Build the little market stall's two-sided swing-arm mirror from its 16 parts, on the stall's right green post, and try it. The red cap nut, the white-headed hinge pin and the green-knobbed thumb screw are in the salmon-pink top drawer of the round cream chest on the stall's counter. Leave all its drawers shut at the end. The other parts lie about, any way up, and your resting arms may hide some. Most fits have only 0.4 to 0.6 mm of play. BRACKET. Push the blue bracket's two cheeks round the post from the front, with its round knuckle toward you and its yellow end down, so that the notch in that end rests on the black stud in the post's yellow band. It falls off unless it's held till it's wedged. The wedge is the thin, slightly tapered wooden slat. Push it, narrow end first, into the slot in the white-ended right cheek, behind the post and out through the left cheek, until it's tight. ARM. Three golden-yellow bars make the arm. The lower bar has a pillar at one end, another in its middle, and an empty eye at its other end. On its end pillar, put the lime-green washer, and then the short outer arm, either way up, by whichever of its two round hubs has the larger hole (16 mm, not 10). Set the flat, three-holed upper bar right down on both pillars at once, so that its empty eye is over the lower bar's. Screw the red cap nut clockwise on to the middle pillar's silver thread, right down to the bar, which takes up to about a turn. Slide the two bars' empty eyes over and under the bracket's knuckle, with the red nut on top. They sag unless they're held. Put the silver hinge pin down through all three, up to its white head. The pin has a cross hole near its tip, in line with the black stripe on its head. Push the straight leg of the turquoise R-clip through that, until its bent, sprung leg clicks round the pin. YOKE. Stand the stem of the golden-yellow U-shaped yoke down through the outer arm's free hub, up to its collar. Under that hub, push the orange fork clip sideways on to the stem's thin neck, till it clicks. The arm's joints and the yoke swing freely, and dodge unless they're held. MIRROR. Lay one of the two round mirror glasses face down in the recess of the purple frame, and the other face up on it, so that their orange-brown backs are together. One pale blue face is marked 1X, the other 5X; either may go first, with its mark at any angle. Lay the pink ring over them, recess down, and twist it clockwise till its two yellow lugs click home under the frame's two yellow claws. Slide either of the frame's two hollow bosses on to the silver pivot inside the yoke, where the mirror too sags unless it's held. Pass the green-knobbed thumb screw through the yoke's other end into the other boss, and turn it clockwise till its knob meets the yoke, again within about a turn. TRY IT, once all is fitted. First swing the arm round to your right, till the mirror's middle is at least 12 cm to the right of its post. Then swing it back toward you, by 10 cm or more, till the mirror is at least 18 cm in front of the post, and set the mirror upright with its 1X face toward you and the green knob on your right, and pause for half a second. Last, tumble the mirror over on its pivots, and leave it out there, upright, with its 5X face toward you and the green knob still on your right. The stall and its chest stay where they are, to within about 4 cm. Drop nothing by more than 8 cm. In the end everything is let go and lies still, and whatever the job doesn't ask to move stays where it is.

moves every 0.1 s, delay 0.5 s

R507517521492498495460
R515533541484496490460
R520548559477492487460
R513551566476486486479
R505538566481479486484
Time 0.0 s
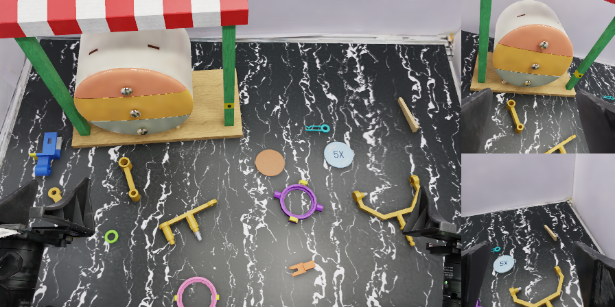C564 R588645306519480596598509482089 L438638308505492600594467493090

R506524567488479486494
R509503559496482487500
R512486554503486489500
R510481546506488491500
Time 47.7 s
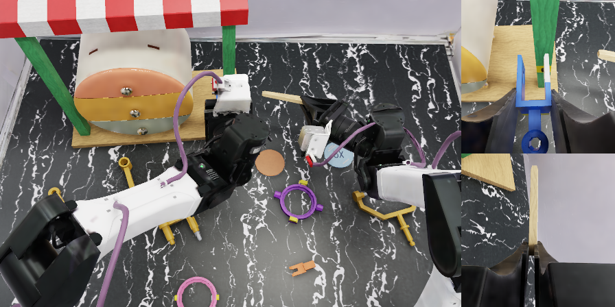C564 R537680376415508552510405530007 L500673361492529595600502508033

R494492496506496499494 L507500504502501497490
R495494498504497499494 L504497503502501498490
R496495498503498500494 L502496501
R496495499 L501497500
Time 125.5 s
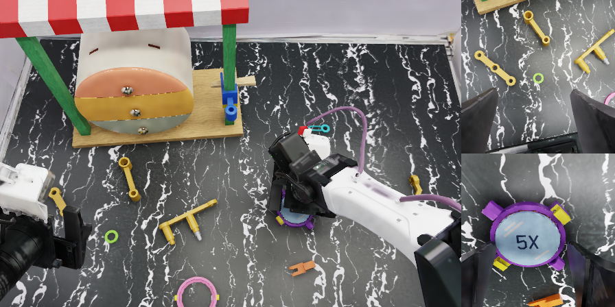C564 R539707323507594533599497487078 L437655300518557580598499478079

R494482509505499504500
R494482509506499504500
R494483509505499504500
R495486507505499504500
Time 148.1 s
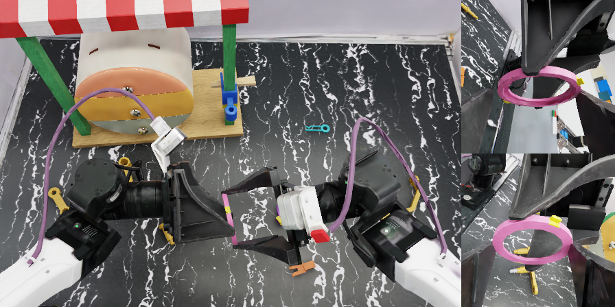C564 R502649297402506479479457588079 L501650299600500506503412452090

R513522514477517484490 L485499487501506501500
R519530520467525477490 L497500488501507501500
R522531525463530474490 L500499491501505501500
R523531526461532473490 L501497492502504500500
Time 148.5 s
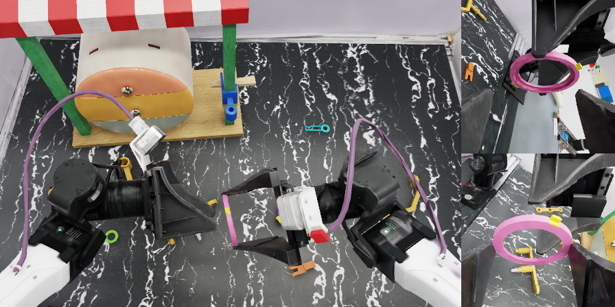C564 R502649297402506479478457588079 L491650301599500512506412452090

R524533525461533472490 L501496494502503500500
R526538525460534471490 L501495495503503499500
R527541524461535470490 L500495497
R529542524462536469490 L500496499
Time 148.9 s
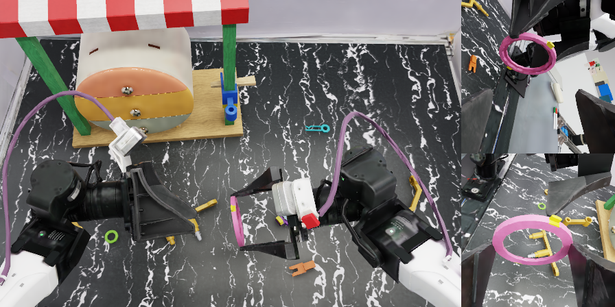C564 R506657300402518492489483598079 L487651299600501510506412453090

R530540523464536468490 L501496500
R530538523466536468490 L501496501
R531537522467536467490 L501497501
R533537521469536466490 L501497501
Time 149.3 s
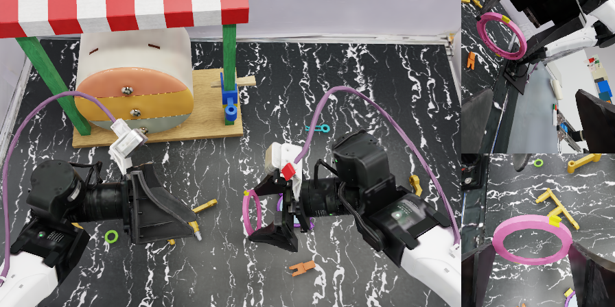C564 R513666307410543509519520596079 L487651298600501507505412452090

R534537521471537464490 L501498501
R536536520474536463490
R536535519477535461490
R536532517479532462490
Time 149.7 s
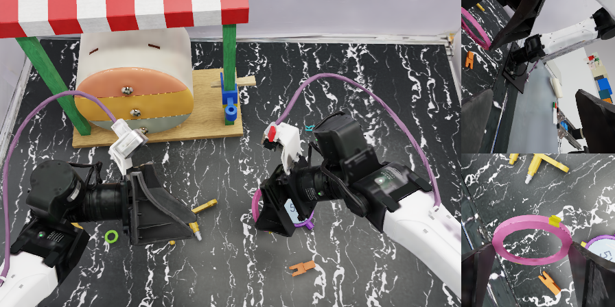C564 R520678313431571514556540573079 L487650298600501507504413451090

R536529515480531462490
R532525511484526468490
R529521507487521473490
R522514501492514481490
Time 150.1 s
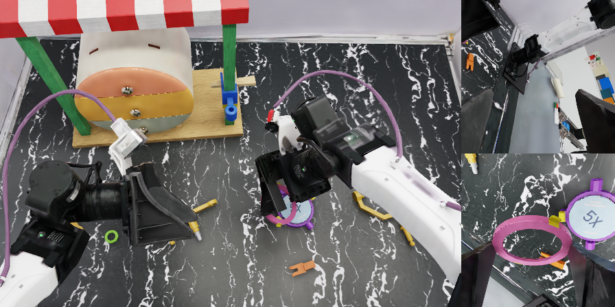C564 R527690320461592507586533538079 L487650298600500506503414450090

R516509499495508487490
R511506499498504492490
R508506500499502494490
R507507500499501495490
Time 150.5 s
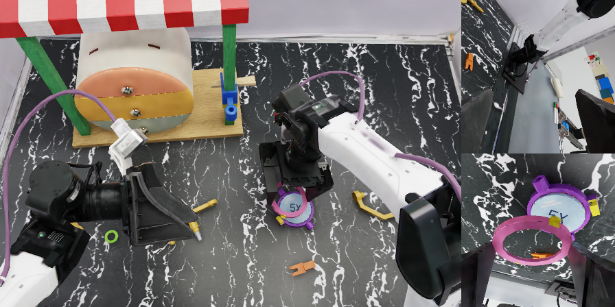C564 R533700325489599496599511510079 L487650298600500506503413450090

R507510500499501496490
R507511500499500496490
R507513500499500496490
R507511500499500496490
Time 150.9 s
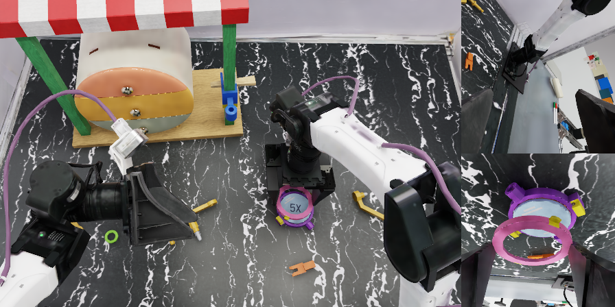C564 R535702325496600493600504503079 L487650298600500506503413451090

R507509500499500496490
R507507500499500496490
R507506500499500496490
R507506499499500496490
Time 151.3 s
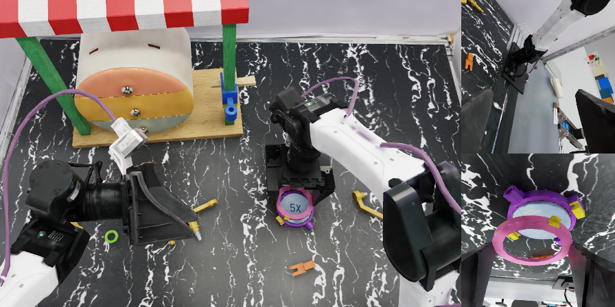C564 R535703325496600492600504503079 L487650298600500506503413450090

R507506499499500496490
R506505499499500496490
R505503499499500497490
R503501499
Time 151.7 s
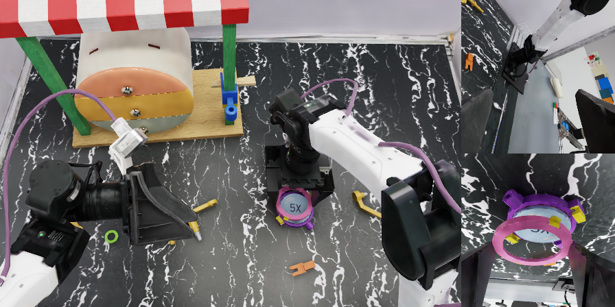C564 R536704325497600492600504503079 L487650298600500506503413450090

R502499499
R501499499
R501499499
R500499499
R500499498
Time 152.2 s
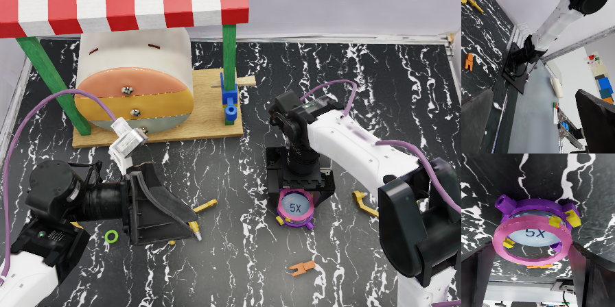C564 R537706325499600492600501503079 L487650298600500506503413450090

R500499498
hold
hold
hold
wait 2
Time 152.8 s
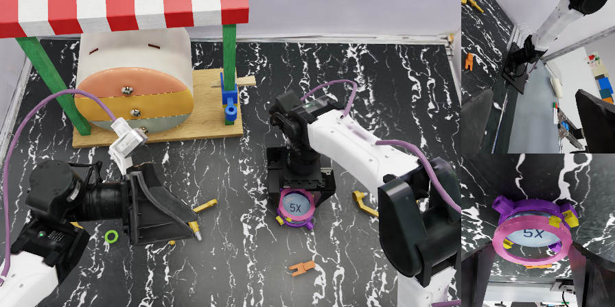C564 R537706325500600492600500502079 L487650298600500506503413450090

R499502500501499500490
R499505500502498500490
R499507500
R498508501503498500490
R497507504504499501490
R497507505504499501490
R497506505504499501490
R497506504504499501490
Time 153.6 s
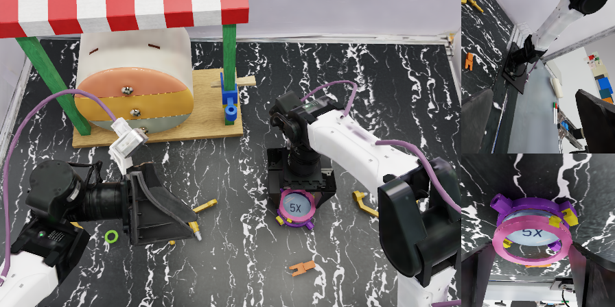C564 R538707324501600490600499502079 L487650298600500506503413451090

R497505503504499501490
R497504502504499501490
R498504501505499501490
R498504500505499501490
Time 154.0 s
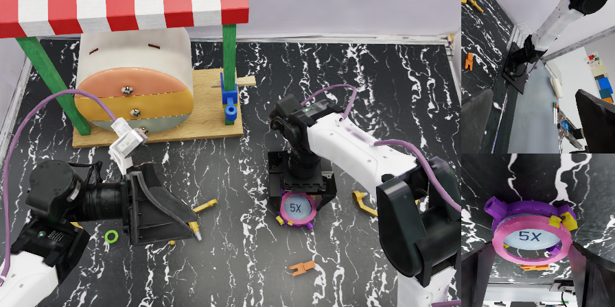C564 R538708324501600490600499502079 L487650298600500506503413451090

R498504501506499501490
R497504502507499500490
R497505502507499500490
R497504502508499500490
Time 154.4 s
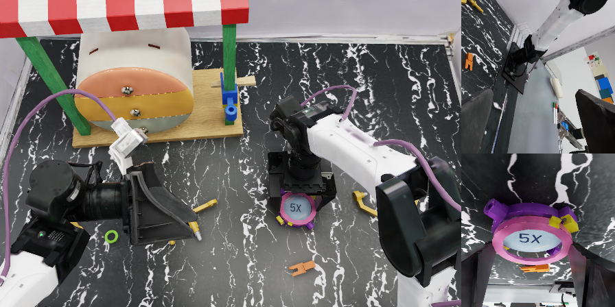C564 R538709324500600491600500502079 L487650298600500506503413451090

R498505501508499500490
R498505501508499500490
R498506501506499499490
R498506501504499499490
